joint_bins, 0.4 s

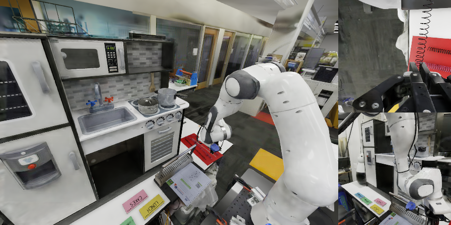R joints -4 40 -19 -133 10 171 62, 432 -246 167, -5 -17 -98, 100 -2 -5, 9. Camera 79 524 907, 66 -58 -48, -63 -77 6

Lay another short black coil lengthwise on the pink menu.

156 115 123 106 132 130 143 1
